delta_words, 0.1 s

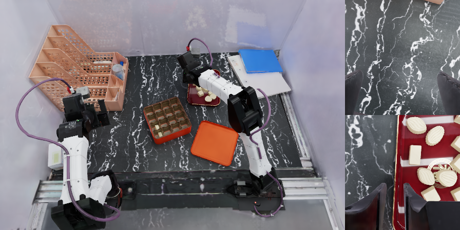R 60 857 713, 2 68 73, 100 3 -5, 21. L -347 777 434, -18 71 68, 97 0 25, 92. Camera 954, -3 86 51, 100 3 0

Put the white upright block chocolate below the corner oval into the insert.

R right 24 down 24 away 44 tipaway 2 cw 4 tipleft 1 close 1 L right 0 tipaway 0
